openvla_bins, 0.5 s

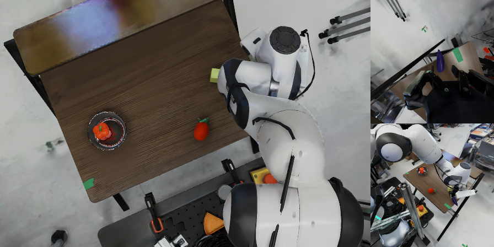R 220 -139 1277, 0 13 99, -10 99 -13, 59. Camera 1317, 0 -13 -99

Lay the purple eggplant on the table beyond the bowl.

129 131 150 128 127 127 171
